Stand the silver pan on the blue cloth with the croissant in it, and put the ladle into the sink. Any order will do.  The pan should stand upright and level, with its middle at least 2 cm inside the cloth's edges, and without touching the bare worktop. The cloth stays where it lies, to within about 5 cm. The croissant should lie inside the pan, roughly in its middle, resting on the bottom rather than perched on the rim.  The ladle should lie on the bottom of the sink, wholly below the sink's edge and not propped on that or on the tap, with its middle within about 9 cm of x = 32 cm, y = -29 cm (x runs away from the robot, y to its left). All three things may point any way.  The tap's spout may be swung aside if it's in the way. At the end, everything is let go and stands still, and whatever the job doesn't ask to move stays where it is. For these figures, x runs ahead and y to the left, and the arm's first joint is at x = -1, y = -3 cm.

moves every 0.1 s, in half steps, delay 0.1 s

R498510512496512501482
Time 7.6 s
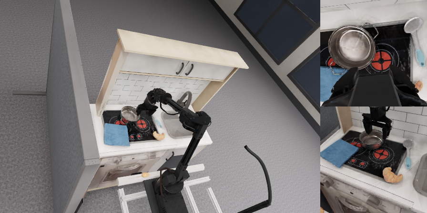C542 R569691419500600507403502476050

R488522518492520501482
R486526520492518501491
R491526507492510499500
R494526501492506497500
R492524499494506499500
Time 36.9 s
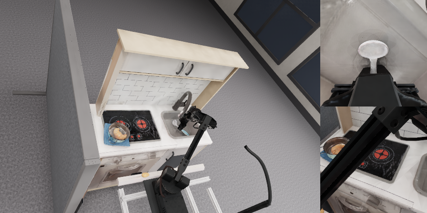C542 R638724440500600503448503414010

R500518498498500500514
R500514498498500500514
R500510498500500500511
R498512498
R499512496
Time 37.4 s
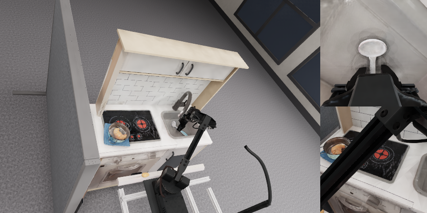C542 R638724441500600504448503414023

R499514494
R498510496
R498506498
hold
hold
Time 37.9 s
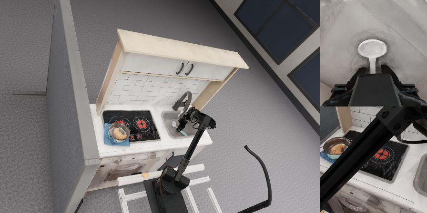C542 R638726441500600504448503414023

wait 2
R500476500
R500452500
R500436502500498498500
R502428504
R502426504502498498527
R502428502502500498527
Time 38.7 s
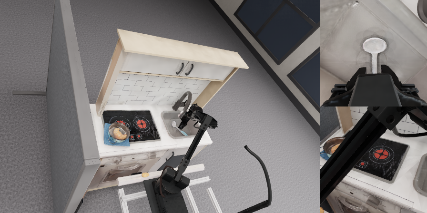C542 R638716440499600501449501414035

R502426504504500498514
R502426504
R505448505
R505472505
R504486501
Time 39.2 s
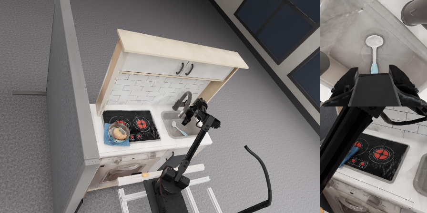C542 R638705440499600502449502414049

R504488499
R504488499
R504488499
R502490502
R502492502
R502496500
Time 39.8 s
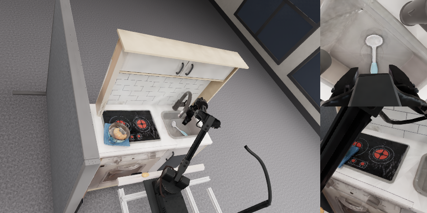C542 R638704441499600503449502414049

hold
hold
hold
hold
hold
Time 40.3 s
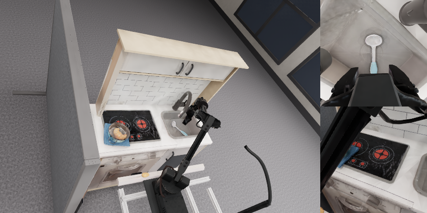C542 R638704441500600503449502414049

hold
hold
hold
hold
hold
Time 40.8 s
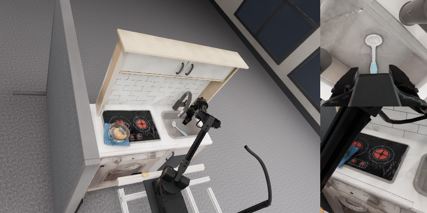C542 R638704441500600503449502414049

hold
hold
hold
hold
hold
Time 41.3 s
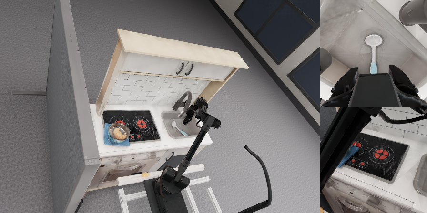C542 R638704441500600503449502414049

done
